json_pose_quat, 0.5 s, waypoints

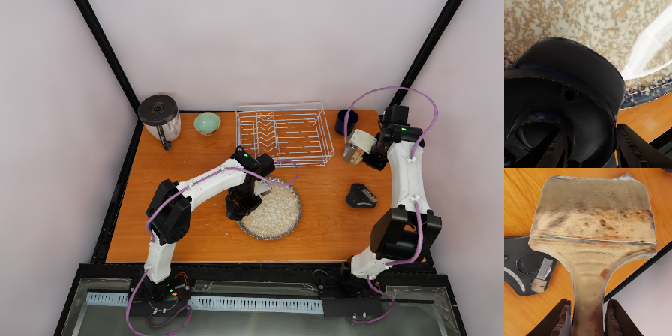R 356 -396 220, 40 -11 -91, 74 -54 39, 18. L 235 27 93, -11 6 -99, -78 -62 5, 30. Camera -155 -12 967, 54 1 -84, -1 -100 -2
{"right": {"position": [0.356, -0.396, 0.220], "rotation": [0.143, 0.865, 0.455, 0.154], "gripper": 0.018}, "left": {"position": [0.235, 0.027, 0.093], "rotation": [0.003, -0.899, 0.434, 0.065], "gripper": 0.030}}

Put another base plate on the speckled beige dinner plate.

{"right": {"position": [0.357, -0.396, 0.220], "rotation": [0.139, 0.865, 0.457, 0.153], "gripper": 0.000}, "left": {"position": [0.166, -0.044, 0.056], "rotation": [0.003, -0.917, 0.380, 0.118], "gripper": 0.000}}
